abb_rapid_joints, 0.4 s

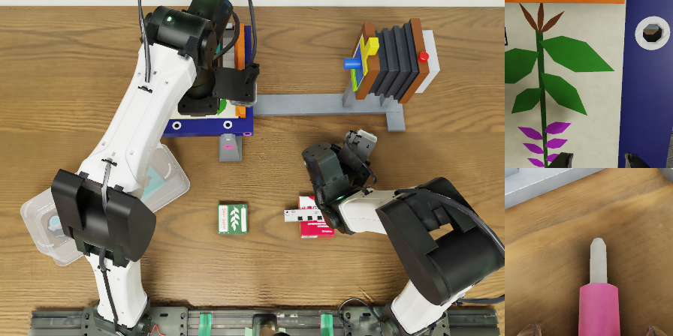R joints 28 105 33 22 43 39, 360 -190 21, 73 -39 -57, -48 -88 -2, 41. L joints -20 115 118 -83 -3 70, 392 118 197, 16 0 -99, -99 -1 -16, 19. Camera 22 31 890, 33 -1 -94, 0 -100 1
T_ROB_R: MoveAbsJ [28.5,104.9,32.8,22.2,43.1,39.5], vmax, fine, tool0;
T_ROB_R: g_MoveTo 40.8;
T_ROB_L: MoveAbsJ [-20.4,115.2,117.5,-82.9,-2.5,70.1], vmax, fine, tool0;
T_ROB_L: g_MoveTo 18.6;

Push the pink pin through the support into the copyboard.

T_ROB_R: MoveAbsJ [28.1,106.1,33.2,22.3,42.8,39.0], vmax, fine, tool0;
T_ROB_R: g_MoveTo 41.4;
T_ROB_L: MoveAbsJ [-20.2,114.9,118.5,-83.7,-2.5,69.9], vmax, fine, tool0;
T_ROB_L: g_MoveTo 18.7;
